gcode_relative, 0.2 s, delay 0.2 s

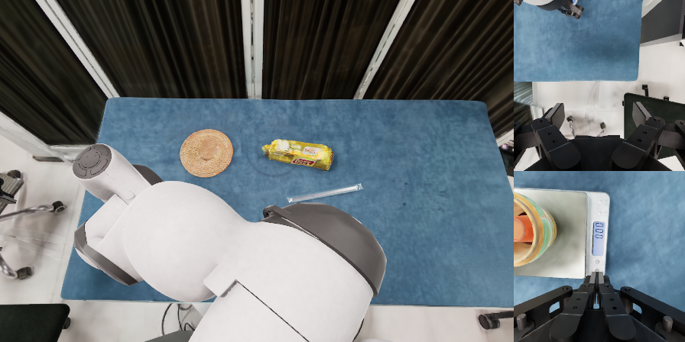R 400 252 34, 0 1 -100, -85 53 1, 1. L 312 434 278, 1 -1 -100, -100 2 -1, 80. Camera 176 -30 851, 38 0 -92, 0 -100 0

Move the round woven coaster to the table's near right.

T1 G91 G1 X1.0 Y-1.8 Z19.3 A0.0 B0.0 C0.0 S0.3
T2 G91 G1 X19.5 Y-15.5 Z-15.8 A-0.2 B-0.1 C0.0 S73.8
